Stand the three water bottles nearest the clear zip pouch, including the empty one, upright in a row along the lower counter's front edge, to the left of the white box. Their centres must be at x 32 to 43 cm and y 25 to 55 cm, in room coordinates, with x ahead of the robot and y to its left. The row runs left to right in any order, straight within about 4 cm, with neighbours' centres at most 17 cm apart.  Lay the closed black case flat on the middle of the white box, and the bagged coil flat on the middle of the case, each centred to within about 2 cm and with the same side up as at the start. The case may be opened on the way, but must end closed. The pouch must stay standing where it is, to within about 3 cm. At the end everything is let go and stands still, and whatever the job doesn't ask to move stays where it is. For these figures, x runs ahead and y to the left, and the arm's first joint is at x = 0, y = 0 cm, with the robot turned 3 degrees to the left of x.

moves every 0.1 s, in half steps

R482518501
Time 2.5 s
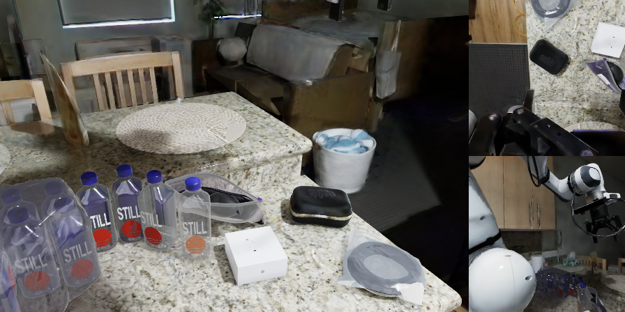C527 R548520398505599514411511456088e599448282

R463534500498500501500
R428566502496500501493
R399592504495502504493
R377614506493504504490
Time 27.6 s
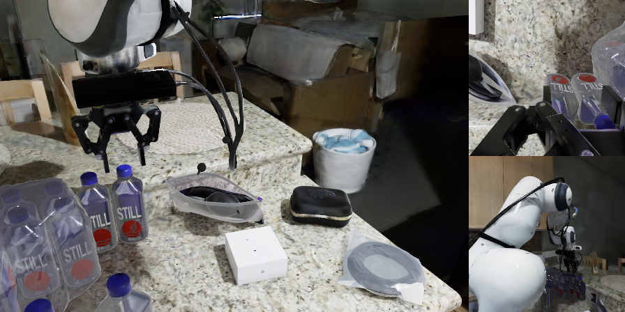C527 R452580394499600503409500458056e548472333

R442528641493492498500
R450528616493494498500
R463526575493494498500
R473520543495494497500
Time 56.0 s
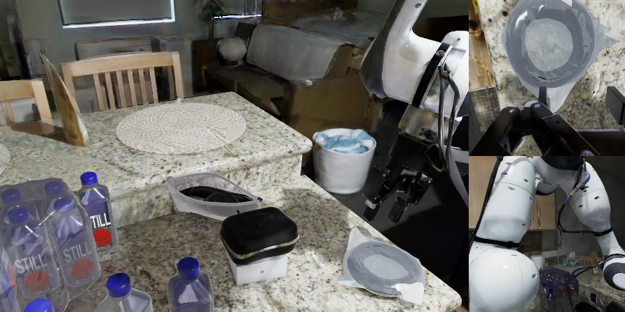C527 R573611393475596489411473464064e580456332

R612532448527504440500
R586550457519502457500
R566564469512500470500
R539552485505500482500
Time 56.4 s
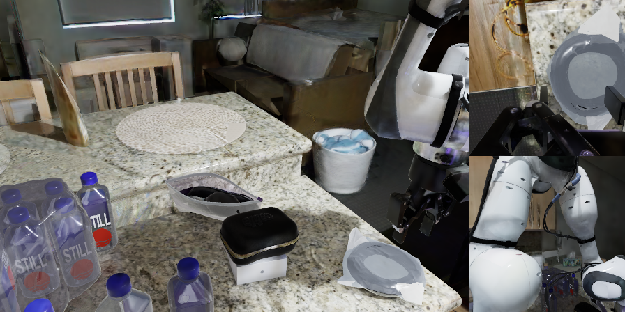C527 R585616387496600500406497465062e579455329

R525540499501498489500
R516526506498496494500
R513516509
R510510512
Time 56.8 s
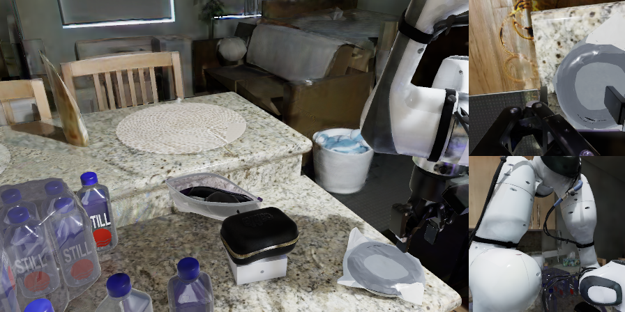C527 R587619385500600501406500465062e576457332

R508510512
R507510510
R504510507
R501508504
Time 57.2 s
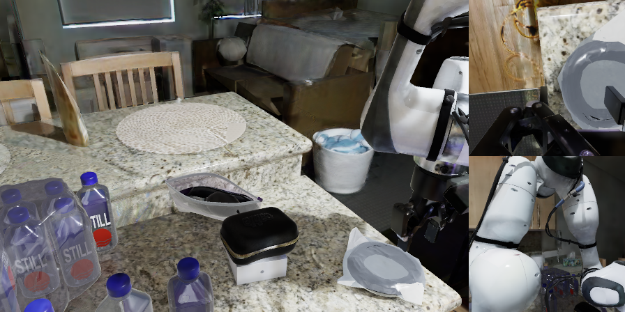C527 R588620387500600501407500464062e576458333

R498504501
R496502499
R495498497
R497496497
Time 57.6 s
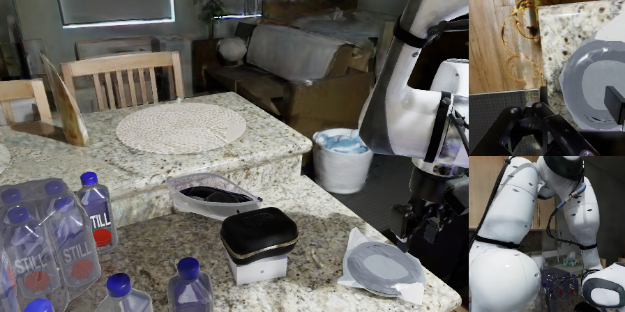C527 R588621387501600500407501463062e575458334

R497496497
R497496497
R497496497
R497496497
R497496497
R498496499
R498496499
R499496498
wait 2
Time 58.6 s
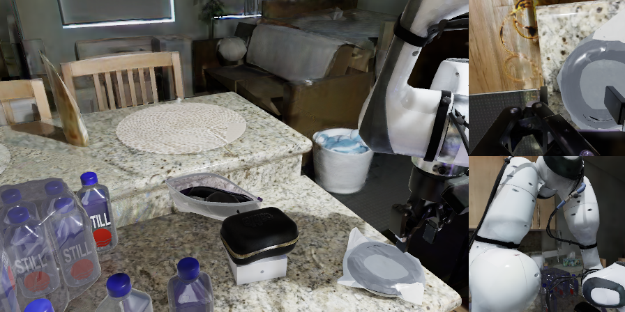C527 R587621387500600500407500463062e576458334

hold
hold
hold
hold
hold
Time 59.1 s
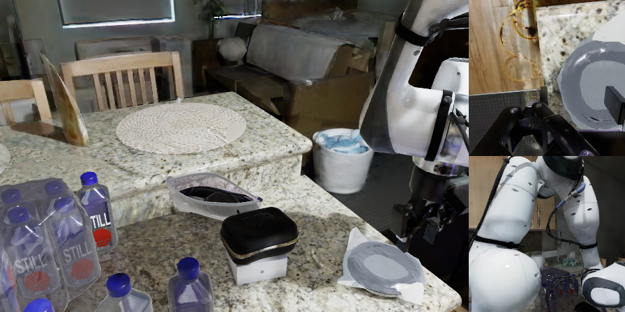C527 R588620387500600500407500464062e576458334

hold
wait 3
R497514505
R494528508
R494540508
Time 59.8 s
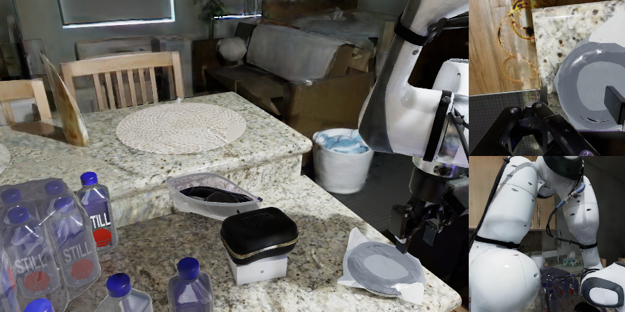C527 R586621386498600500407498464062e576458334

R499552513
R507560517
R509564516
R509564516
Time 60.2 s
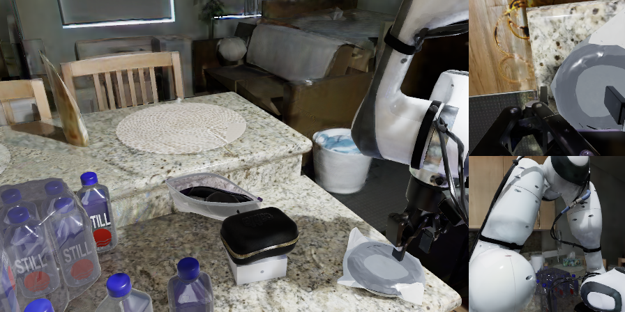C527 R586626386498600500407498464062e576461339

R508564514
R506552515501500496492
R506540515501500496492
R504530513501500496483
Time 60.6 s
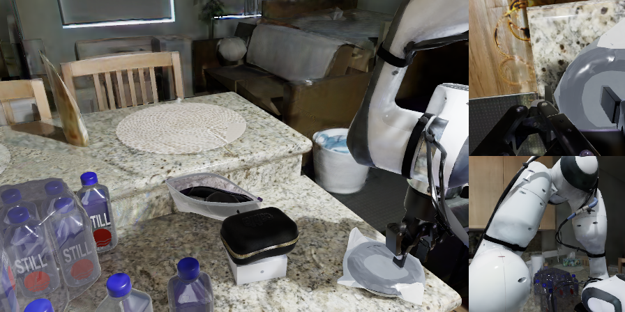C527 R587631386498600499406498465053e576465344

R504524513501498498490
R501520512503498497460
R503518512503498497460
R504518507501500496460
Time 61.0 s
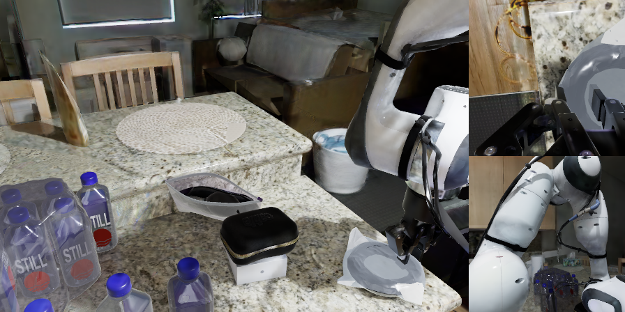C527 R587632387499600500407499464026e577466346

R504516505499500498469
R503510503499500498479
R500506500499500498486
R499486498499500498486
